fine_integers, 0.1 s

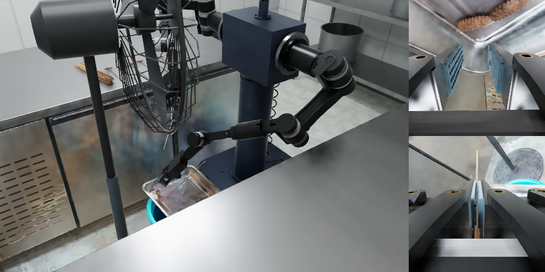R 417 -30 742, 40 68 -61, 31 -73 -61, 1. L 502 -71 384, 52 -37 -77, 61 79 3, 28. Camera 1024 1099 1522, -46 -69 -56, -83 56 0
41688,-3004,74188,-23013,-1814,-6529,128,50245,-7149,38400,8061,23275,-2540,2818

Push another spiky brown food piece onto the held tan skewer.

41688,-3001,74190,-23011,-1820,-6525,0,50246,-7155,38192,8052,23285,-2530,2862
